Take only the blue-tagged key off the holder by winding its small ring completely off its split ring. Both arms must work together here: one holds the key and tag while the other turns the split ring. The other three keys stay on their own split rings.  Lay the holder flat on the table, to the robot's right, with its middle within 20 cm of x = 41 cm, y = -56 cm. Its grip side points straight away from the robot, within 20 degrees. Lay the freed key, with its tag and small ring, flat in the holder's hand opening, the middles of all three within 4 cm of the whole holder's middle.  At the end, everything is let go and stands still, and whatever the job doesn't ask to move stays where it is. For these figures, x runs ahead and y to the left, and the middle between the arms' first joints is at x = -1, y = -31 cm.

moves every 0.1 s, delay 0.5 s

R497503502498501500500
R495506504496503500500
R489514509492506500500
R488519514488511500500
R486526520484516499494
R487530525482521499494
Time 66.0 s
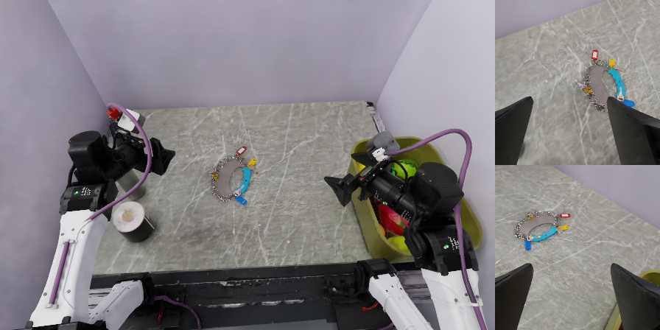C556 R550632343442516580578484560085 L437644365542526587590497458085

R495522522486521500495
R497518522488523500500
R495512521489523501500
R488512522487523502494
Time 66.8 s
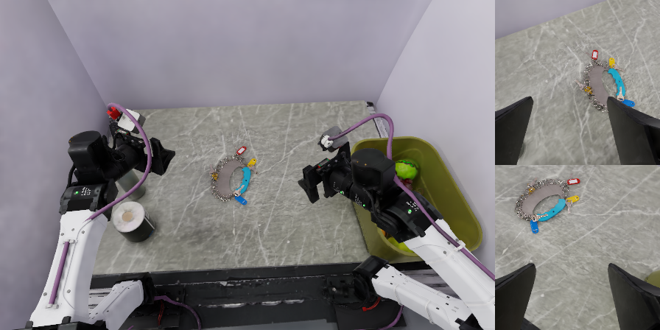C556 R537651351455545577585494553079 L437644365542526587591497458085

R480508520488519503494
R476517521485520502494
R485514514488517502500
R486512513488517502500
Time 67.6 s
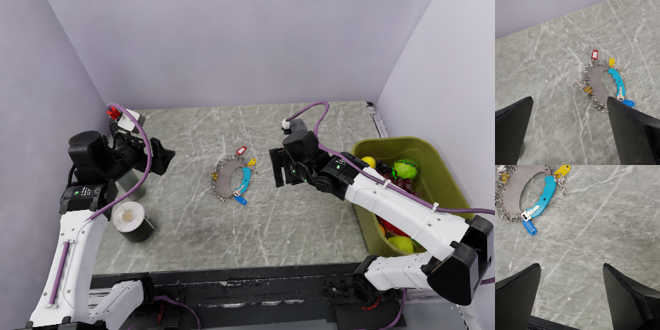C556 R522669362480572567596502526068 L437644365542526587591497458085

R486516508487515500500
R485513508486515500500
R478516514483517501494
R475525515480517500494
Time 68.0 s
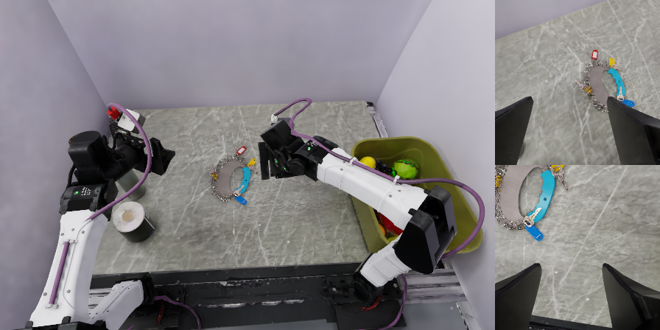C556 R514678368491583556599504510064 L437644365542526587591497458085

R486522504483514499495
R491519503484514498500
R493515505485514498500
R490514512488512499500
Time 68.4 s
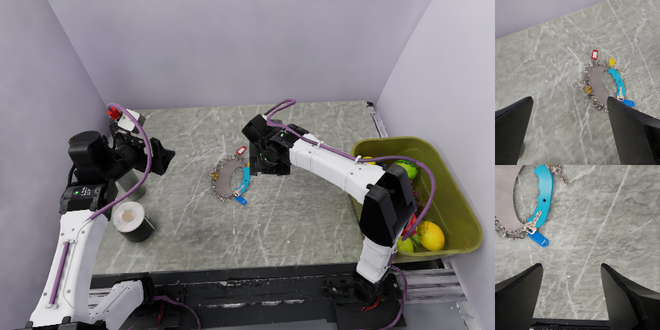C556 R506684373497589545600504498060 L437644365542526587591497458085

R494519512490510498500
R501519505491508497500
R503508501494506498500
R502502503497504499500
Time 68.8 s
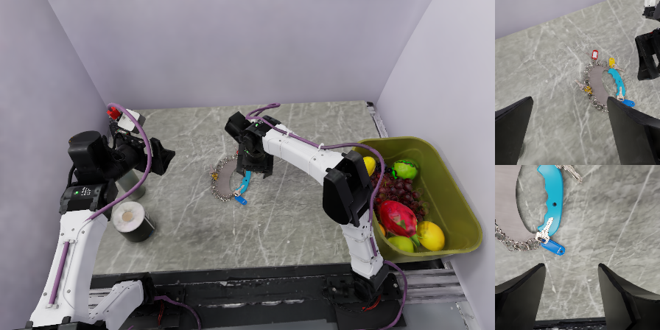C556 R500692376503595532599501488058 L437644365542526587591497458085

R503500504498503499500
R502501507499503499500
R503504506498503499500
R505504505498503499500
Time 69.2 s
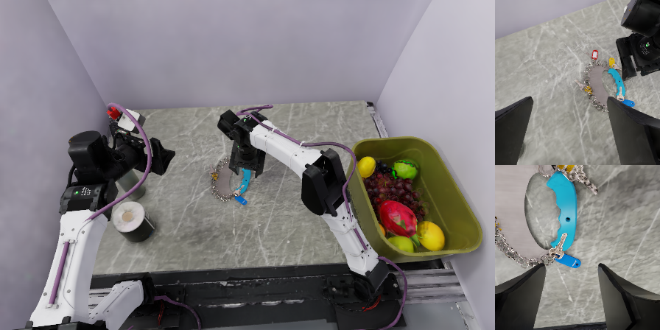C556 R496701380505597524598499482058 L437644365542526587591497458085

R505502504499503499500
R504501505
R503499506
R503498505
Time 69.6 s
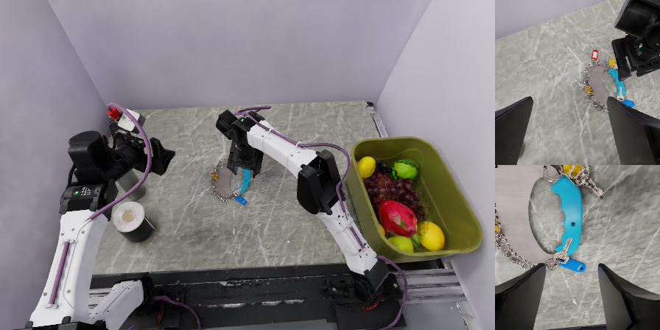C556 R494702382505597524598500481058 L437644365542526587591497458085

R505497504
R506495502
R506495502
R506494502
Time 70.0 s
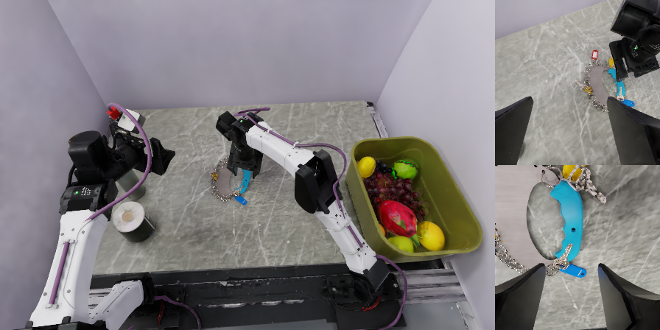C556 R494704383505597523598499481058 L437644365542526587591497458085

R506494502
R505495502
R504496501
R503498499
R502500499
hold
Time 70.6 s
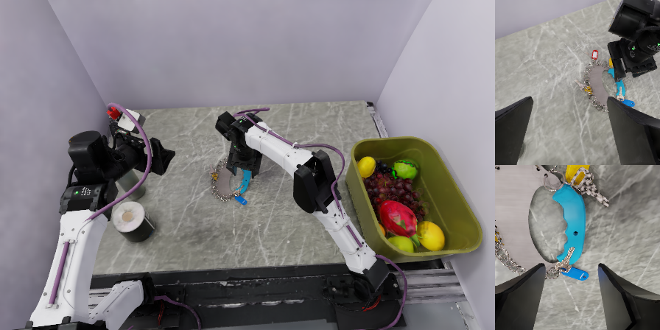C556 R494705383505597523598499480058 L437644365542526587591497458085

hold
hold
hold
R500503502
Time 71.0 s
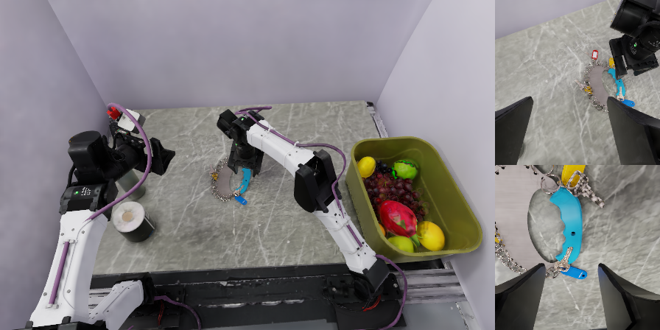C556 R495704383506597522598499479058 L437644365542526587591497458085

R500505502
R500506502
R501509503
R502512503
R502513503
R503516503
R503517504
R503516503499501499500
R502516504
R502517504
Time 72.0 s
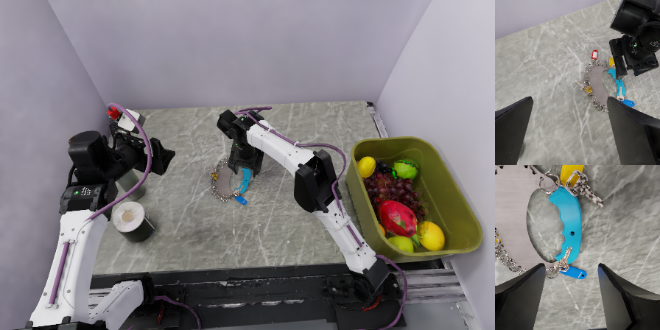C556 R495705384506597523598499478058 L437644365542526587591497458085

R502516504
R501516504500500500495
R502517503500500499495
R502516502
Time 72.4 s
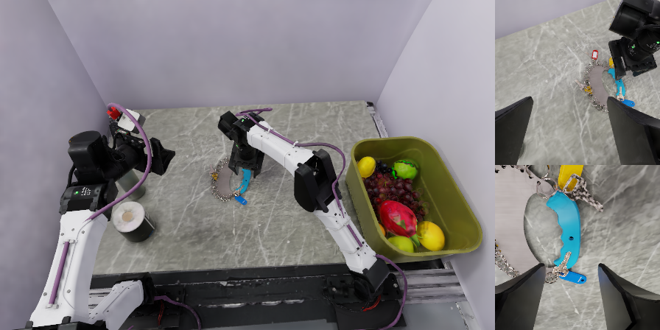C556 R496707384507597522597498478058 L437644365542526587591497458085

R502517503
R502517503
R503518503
R504519503
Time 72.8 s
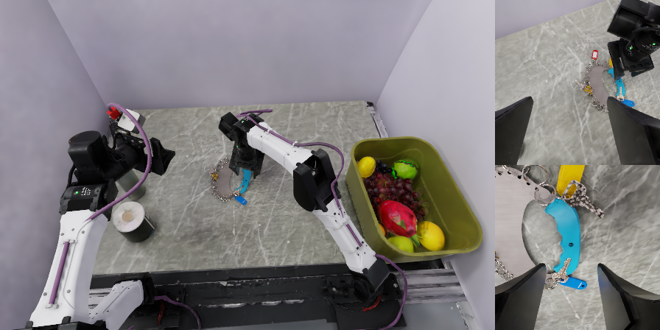C556 R496709385507597522597499477053 L437644365542526587591497458085

R504519503500501499500
R503517503
R503516502
R502515502
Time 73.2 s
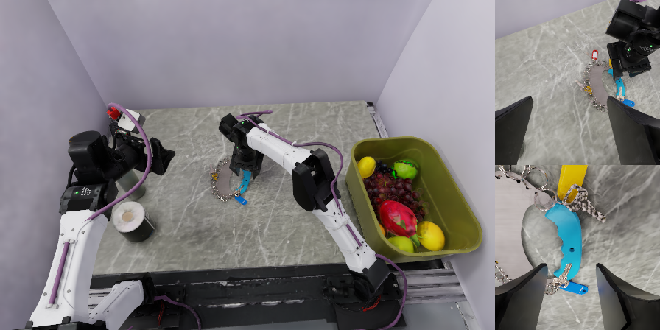C556 R496711386506597522597499477053 L437644365542526587591497458085

R502517501
R502516501
R502516501
R502517501
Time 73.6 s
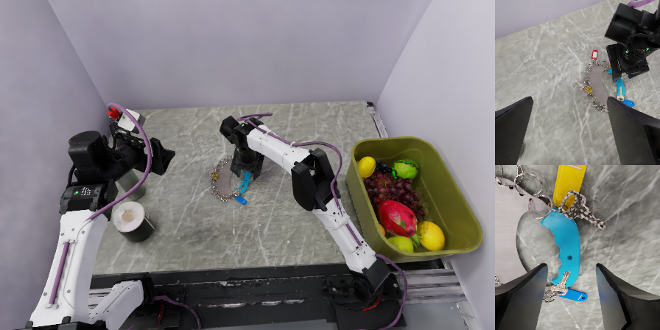C556 R496714386507597522597499477053 L437644365542526587591497458085

R502517501
R502517501
R502517501
R502518500
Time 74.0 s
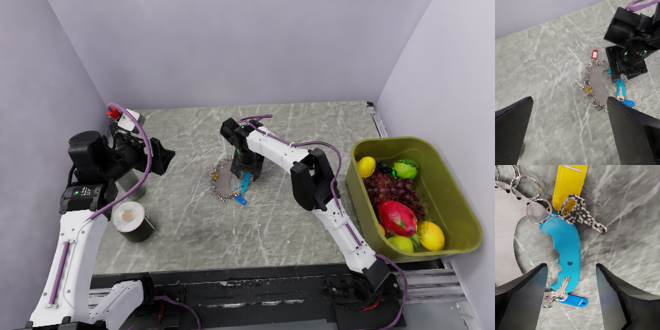C556 R496716386507597522597498477053 L437644365542526587591497458085

R502518501
R500500500500500500500
hold
hold
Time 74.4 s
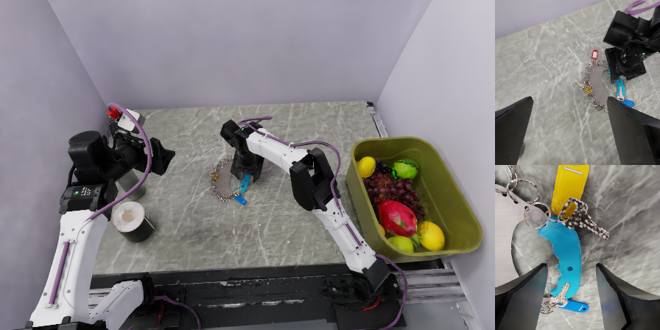C556 R496718386507597522597499477053 L437644365542526587591497458085

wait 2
R499501501
R499501501500500500460
R500501501500500500460
R500501500500500500460
R500502500500500500473
R500502500500500500473
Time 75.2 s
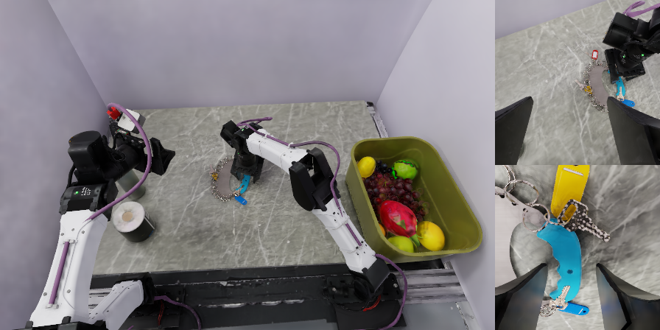C556 R496719386507597522597499477053 L437644365542526587591497458085

R501502499500500500473
R501502499
R501502499
R501502499
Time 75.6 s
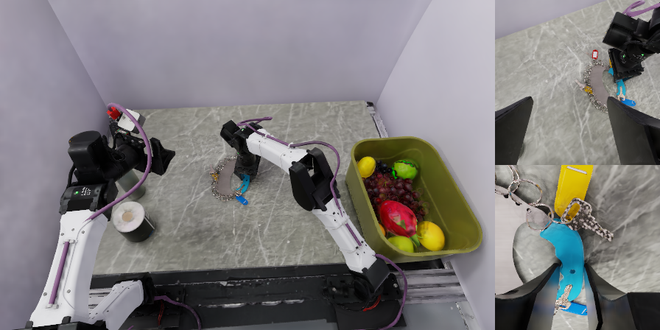C556 R496719387507597523597499477027 L437644365542526587591497458085

R501502499
R501502499
R501502499
R501502499
hold
R501501500500500502490 L503501500
R502500500501500504490 L506503501501501499500
R504497502502500510490 L514506501502502499495
R505495503503500515490 L521509502504503498495
R507491506504500520490 L528511504505504497492
R508487510506499523490 L530509505508503496495
R508480513507499523490 L530505507510503495492
R508473515508498522490 L530504508511502495495
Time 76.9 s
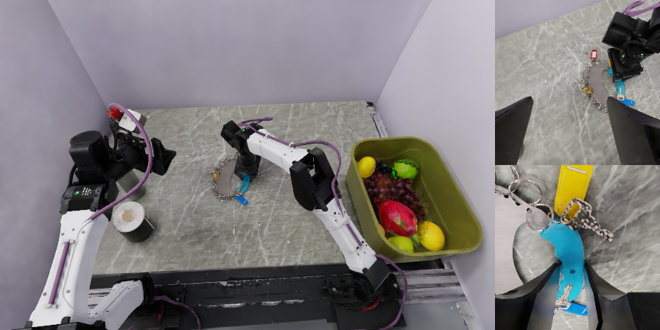C556 R496719387504597524597502476027 L439645365543526586590497456084

R506463517508497522490 L530501509511502495492
R505452519510497522490 L531501510511502494495
R504441521511497523490 L531503511511502494492
R502432522513497524490 L531505511510502494495
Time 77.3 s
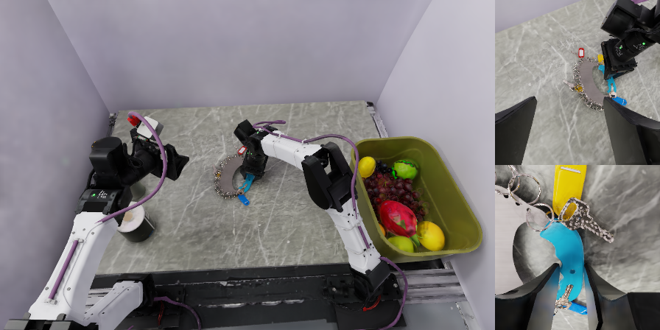C556 R501718388486596525594522472027 L450652365550524583586495449074

R500426523515496525490 L531503510511502494492
R500426521515496525490 L531501510512502493495
R501429520514496524490 L530500509512502493492
R502430518514496524490 L529499508511502493495
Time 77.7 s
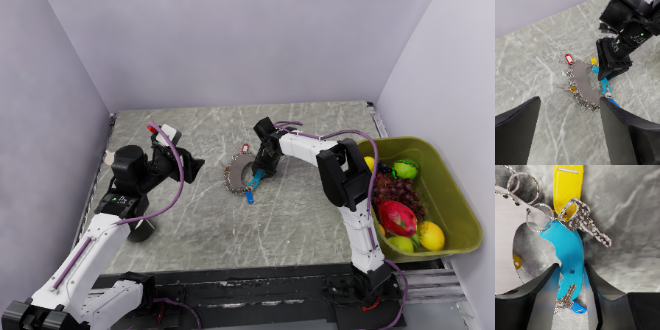C556 R508715391475593527589533468027 L461657367556518581583496444065

R502430518514496524490 L529498508511502493492
R502428516514496524490 L530498507511503492495
R501427516515495524490 L531500507511503492492
R500427515515495523490 L531501506511503492495
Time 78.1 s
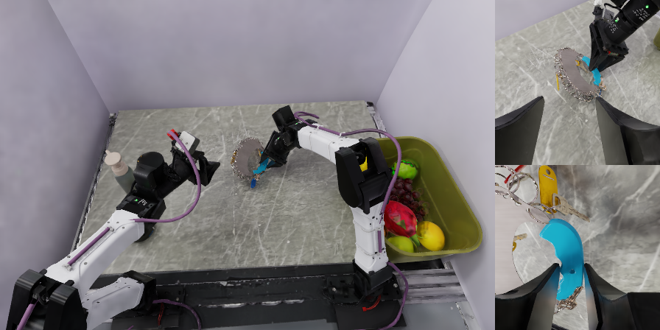C556 R512704397462587533582548467027 L471662368561513578579496439058

R500425515515496524490 L530499507511502492494
R501422515515496524490 L528497508512502491500
R500421515516496524490 L523497512512500491500
R496429511516495519490 L513492510510499492500
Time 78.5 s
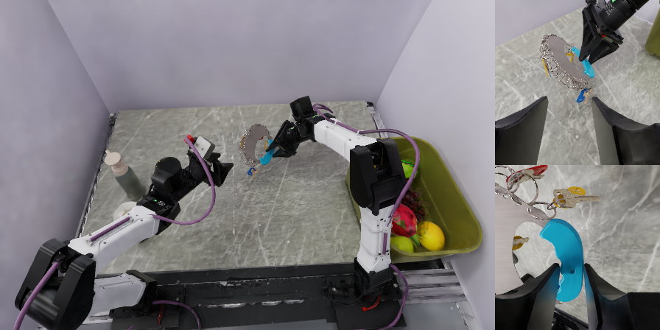C556 R518693403450578538571562467027 L483667370566506575575497434048

R494427511517495518490 L511489512510499492500
R491433507516494515490 L507481509509499492500
R491434506516494514490 L510484512509499492500
R492435507516495513490 L511489512508499492500
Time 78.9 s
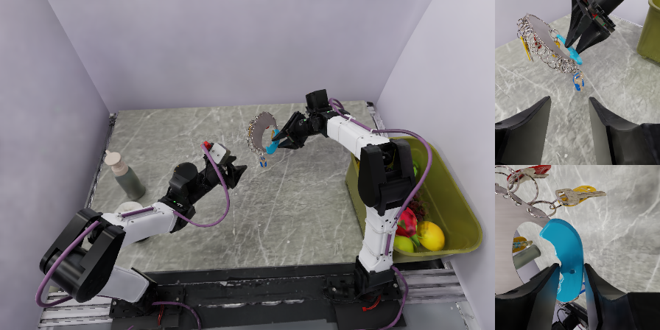C556 R523686407441569541560572466027 L492673373569501573573498431044

R492436507517495512490 L512489513509499492500
R492438506517495510490 L510489512508499492500
R491440505517494509490 L508486511508499493500
R491442503516494508490 L507482510508499492500
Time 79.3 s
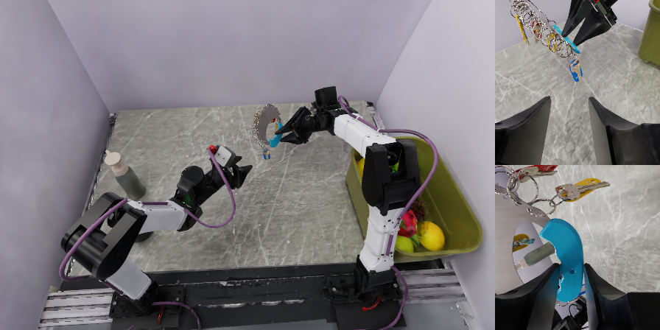C556 R523682408436565542555576466027 L494675375569497573573499431044

R491443503516494508490 L507483509507499493500
R491444503515494508490 L506486507506499494500
R492449503514495507490 L506488506505499494500
R494461501511496506490 L506489507505499494500
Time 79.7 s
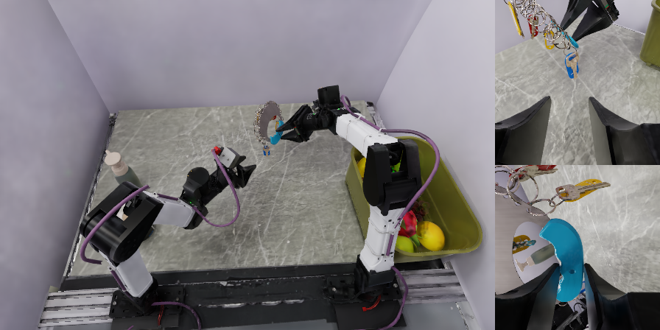C556 R524680409435562543552578466027 L497678378568493573573499431044

R496482499506497503490 L504488506505499495500
R499502499 L502488505505499496500
R501514500496500500490 L501486503504499496500
R501516501496501499490 L501486503504499496500
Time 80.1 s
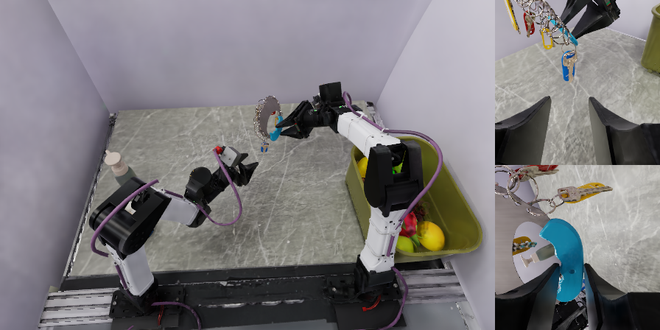C556 R522668410430554547549584477027 L499678380568490572573499431044

R501516501496501499490 L501487503504499496500
R501516501496501499490 L501487503504499496500
R501516501496501499490 L501489502503499497500
R501515501496501499490 L500494501
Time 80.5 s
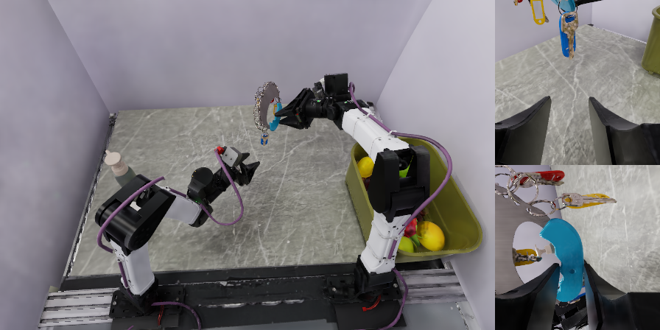C556 R521662410427548548546587484027 L499678380568488572573499431044

R501513500496501499490 L500498500
R501509499497501499490
R501504499
hold
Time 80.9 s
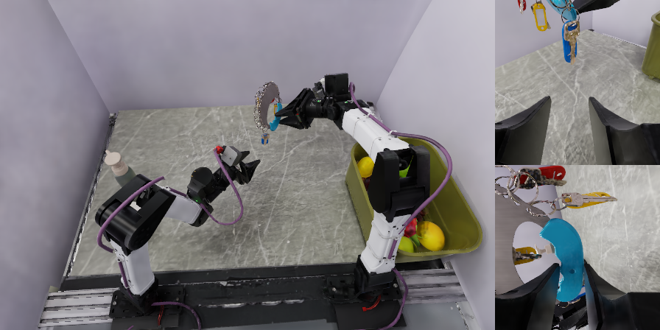C556 R521663410427548548546587483027 L500675381567485572573499432044

hold
hold
hold
hold
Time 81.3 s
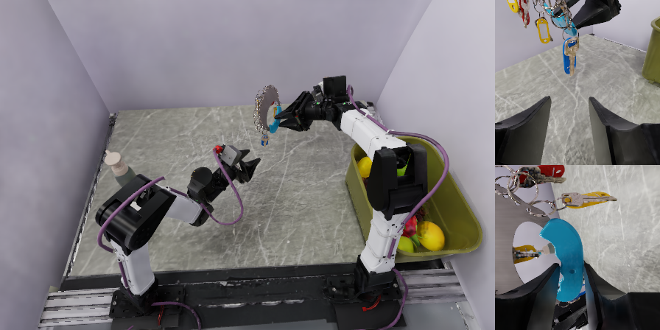C556 R521666410427550547547586481027 L500675381567484573573499432044

hold
hold
hold
R499498500
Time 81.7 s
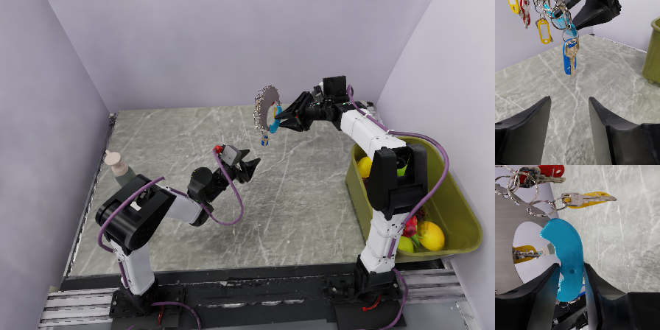C556 R521666410428551547547586480027 L500675381567484573573499432044

R499498500
R499498500
R499498500
R500498500
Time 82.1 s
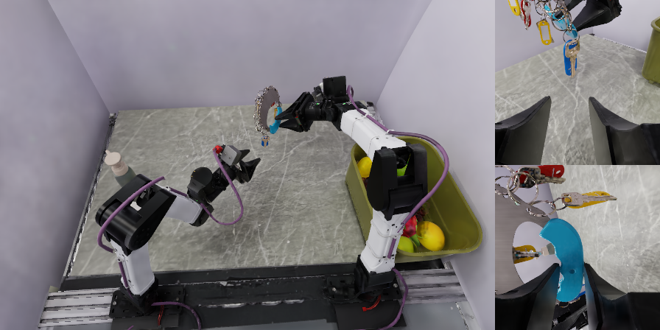C556 R521666410428551547547586479027 L500675381567484573573499432044

R499498500
R499498500
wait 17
L501498502501504500500
L501496504501509500500
L503493508501516499500
L502493511500522500500
L503497512498526500500
L507506508496529502500
L510514503494530504500
L510516501494529504500
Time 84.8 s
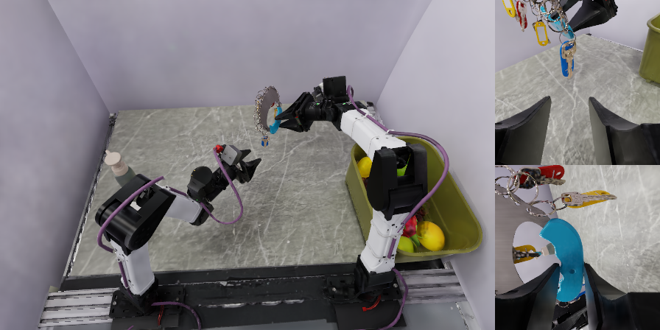C556 R521666410428551547547586479027 L500671383572481567568500427044

L512515499494522504500
L513515500494516503500
L511518498493510503500
L510518500494506503493
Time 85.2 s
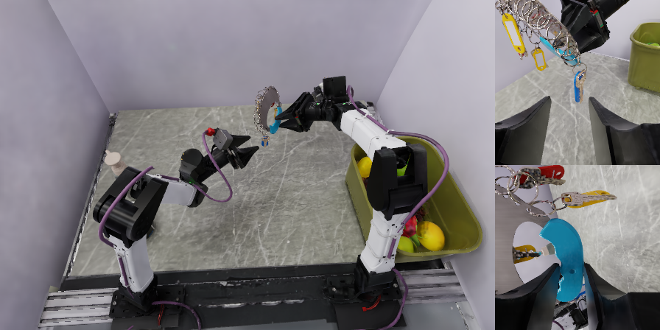C556 R521666410428551547547586479027 L500666388583478551553502415044

L510519502494503503493
L510518504494502502495
L511517505494501502500
L510517506494501502500
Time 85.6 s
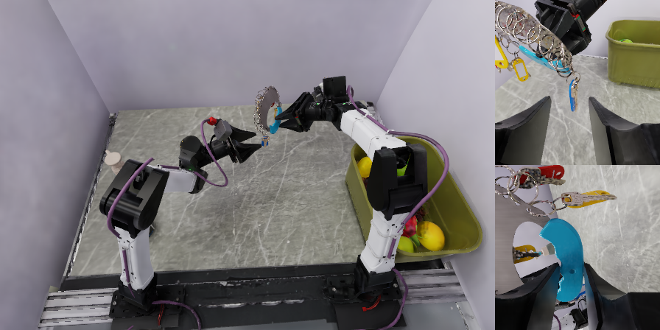C556 R521666410428551547547586479027 L504665389591479535536503407043

L510517506494500502500
L508517507495500502500
L505518506495499502500
L503519507495499502500
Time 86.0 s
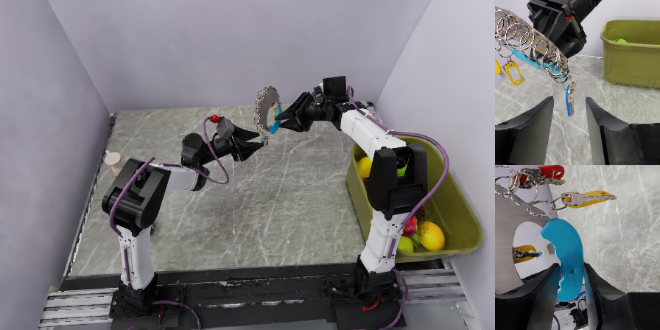C556 R521666410428551547547586479027 L506665389592480533535502406038

L501518507495498502500
L501518507495498502500
L501517506495498502500
L501516506496498502500
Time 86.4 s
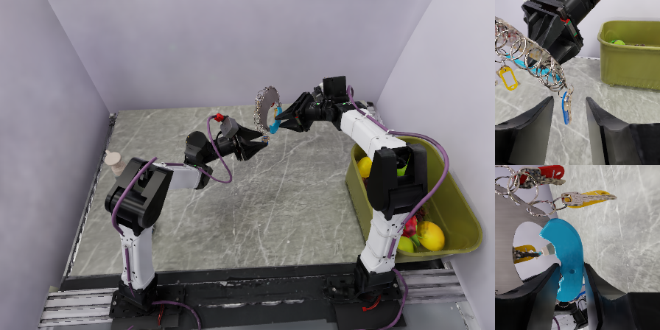C556 R521666410428551547547586479027 L508664389593480532533502406038

L500510504497499501500
L500503502
L500498501
L500496500
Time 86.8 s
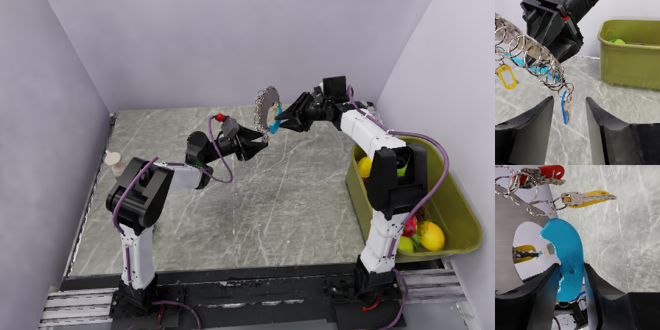C556 R521666410428551547547586479027 L508666390593481533533500406038

L499497500
hold
hold
hold
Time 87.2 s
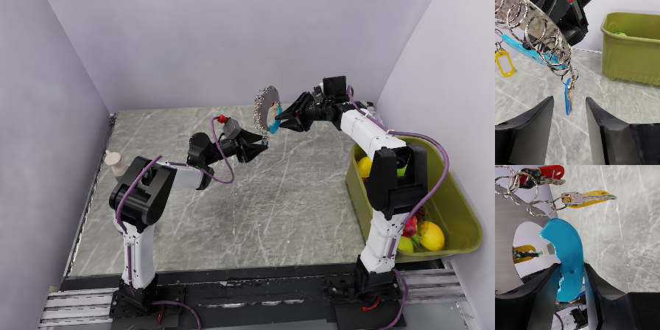C556 R521666410428551547547586479027 L508670391592483534534497406038

hold
hold
L500499498
L500499499
L500499498
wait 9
L500501499500500501462
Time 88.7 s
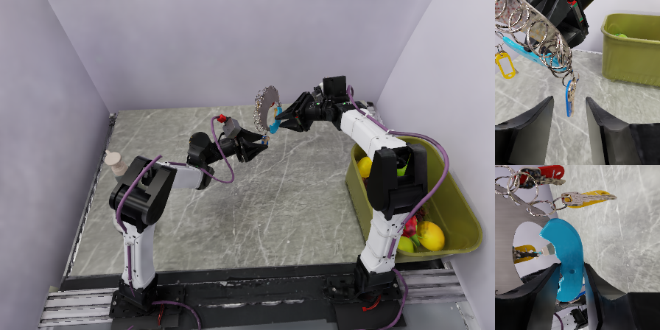C556 R521666410428551547547586479027 L508669391592483534535498406038

L500501499500500501462
L500501499500500501476
hold
hold
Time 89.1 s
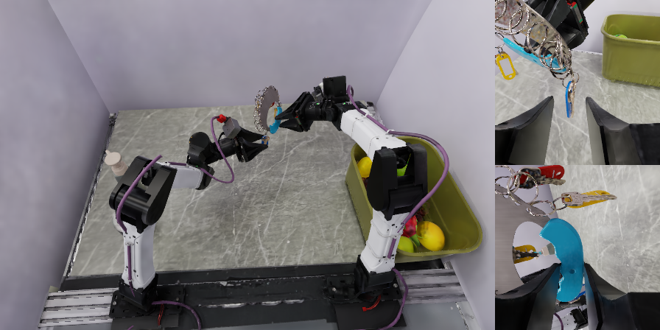C556 R521666410428551547547586479027 L508669391592483534535498406031

hold
hold
hold
hold
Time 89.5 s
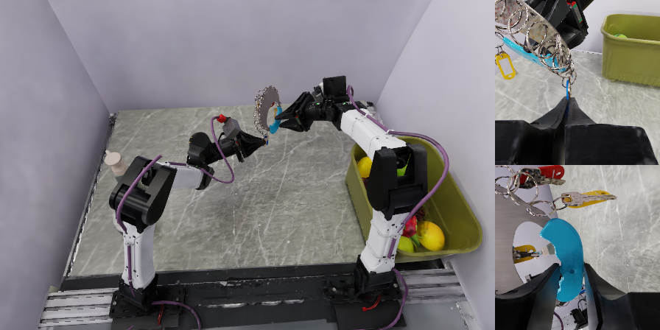C556 R521666410428551547547586479027 L508669391592483534534498406003

hold
hold
hold
hold
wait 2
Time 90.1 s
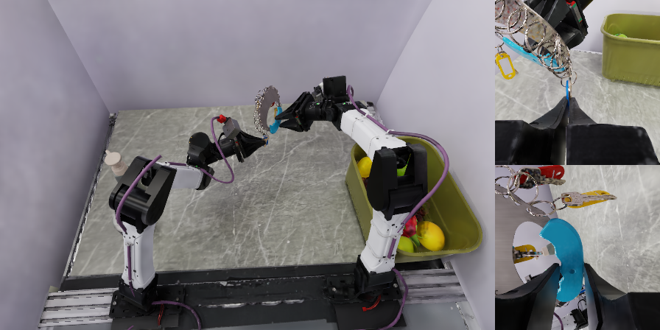C556 R521666410428551547547586479027 L508669391592483534535498406004

hold
R499507496499498495490 L500507495499497501497
R499513493497496491490 L500515491498493502497
R498520490496495486490 L500522487496490503497
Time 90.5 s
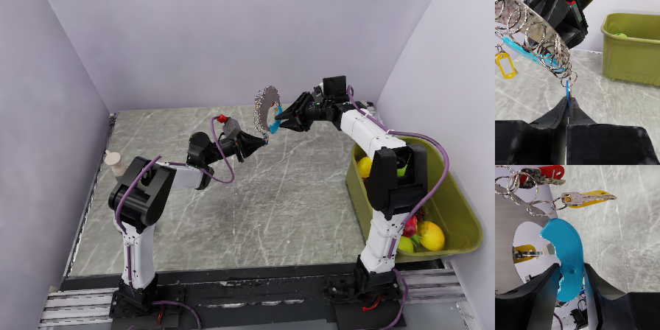C556 R521666410428551547547586479027 L508669391592483534535498406004

R497525487494494484490 L501526487496488504497
R497531487492494483490 L500532488495487505497
R498536487490494482490 L500536488494486506497
R499539488490495482490 L500538488493486506497
R499539487490495482490 L500538488492486506497
R499537486491495482490 L501537487492486506497
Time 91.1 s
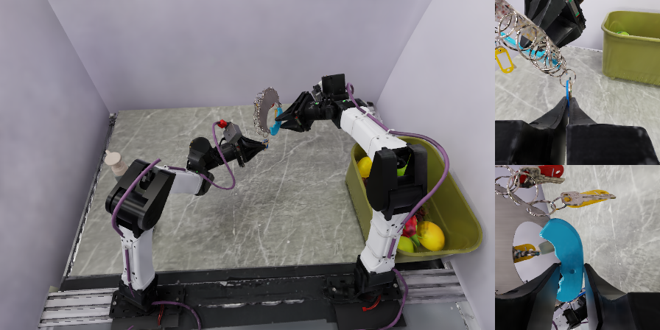C556 R521667408432557545556581483027 L508671387590485541541498409004

R499535487491495482490 L501535487493486505497
R498534487492495482490 L501534486493486505497
R498534487492495482490 L500535486492487504497
R498534486492495482490 L500535485492487504497
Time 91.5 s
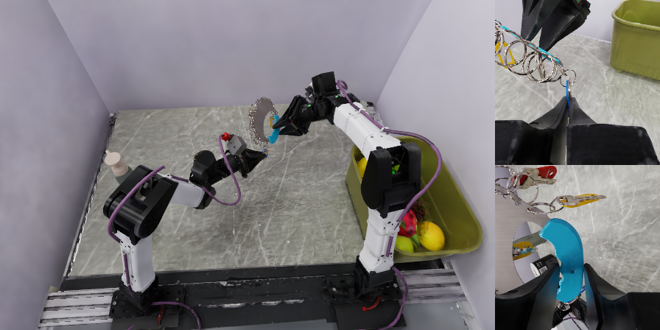C556 R520674405440570539570569484027 L508678382584491553553496415004

R497534486492495482490 L501535485492487504497
R497534486492495481490 L501535485492487504497
R497535486493495481490 L502535485491487503497
R497535486493495480490 L501537485490486503497
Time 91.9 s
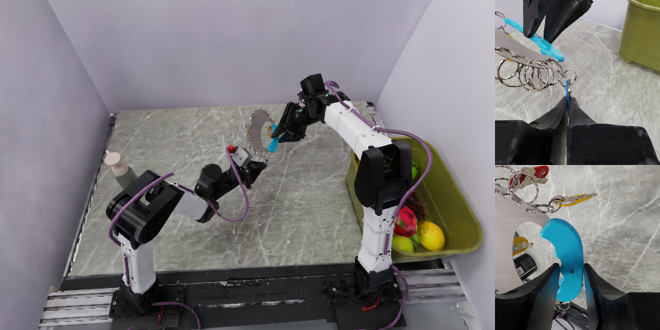C556 R520680401451580534582556487027 L508686377577497564564494423004

R498536484493495480490 L501538485490486502497
R501538485493495479490 L500539486490485501497
R502538486494495479490 L500539485490486501497
R504531490495497483490 L501530488492490500497
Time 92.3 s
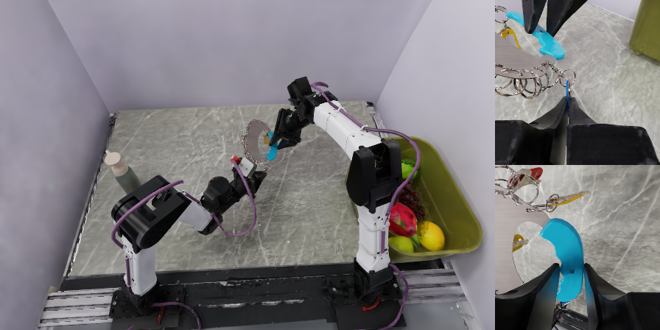C556 R518685398463588530591542491027 L509691372568502573573493432004

R503528491496498484490 L501526489493491499497
R503526492496498485490 L501525490493491499497
R504527491496498485490 L502526490493491499497
R504527491495498487490 L503524491494494499497
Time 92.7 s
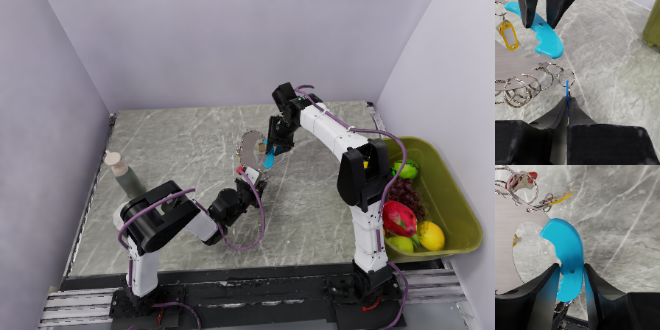C556 R516692394476593526596526497027 L509699368557509582582491444004

R505525491495498488490 L504522491494496499497
R505523492496499489490 L503521492494496499497
R505523492496498488490 L504521492494496499497
R505525491496498488490 L505522491494496500497
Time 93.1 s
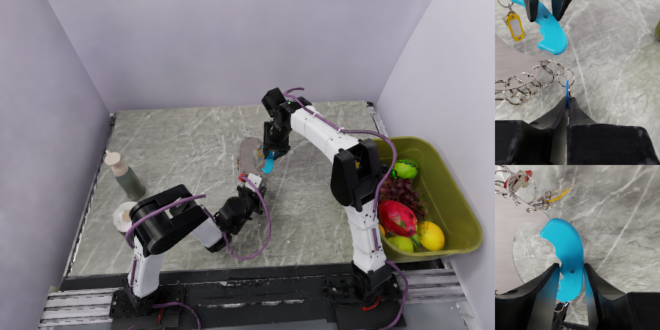C556 R514695393486595526599515500027 L509703365548512587588488453004

R505526490495498487490 L505523491494496500497
R506524492495499489490 L506521492495497500497
R507521493496500490490 L506517494496498500497
R508518495496500492490 L507514496497500499497
